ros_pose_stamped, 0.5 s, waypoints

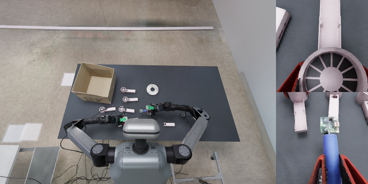R 347 -82 128, 1 71 -71, 100 -3 -1, 19. L 263 138 51, 9 -57 -81, -99 -15 -1, 57. Camera 73 28 1246, 39 -2 -92, -1 -100 2
right_pose: {position: {x: 0.3470, y: -0.0817, z: 0.1275}, orientation: {x: -0.664, y: -0.642, z: -0.271, w: 0.270}}
right_gripper: {position: 0.0186}
left_pose: {position: {x: 0.2633, y: 0.1381, z: 0.0510}, orientation: {x: 0.720, y: -0.623, z: 0.233, w: 0.196}}
left_gripper: {position: 0.0575}

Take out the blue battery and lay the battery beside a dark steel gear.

right_pose: {position: {x: 0.3470, y: -0.0817, z: 0.1276}, orientation: {x: -0.664, y: -0.642, z: -0.271, w: 0.270}}
right_gripper: {position: 0.0000}
left_pose: {position: {x: 0.2585, y: 0.1404, z: 0.0222}, orientation: {x: 0.725, y: -0.619, z: 0.228, w: 0.199}}
left_gripper: {position: 0.0780}
